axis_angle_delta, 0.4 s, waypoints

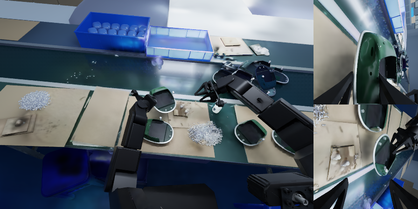R 550 -77 183, -2 77 -64, 6 64 77, 64. L 577 174 120, 70 -48 -53, 22 -56 80, 39. Camera 91 206 775, 57 -6 -82, -5 -100 5

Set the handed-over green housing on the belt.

right position: 0.0 0.0 0.0; rotation: 0.75 -0.24 0.62 0.1; gripper: 6.5
left position: -0.8 -4.7 1.5; rotation: 0.04 -0.06 -1.00 17.9; gripper: 2.6
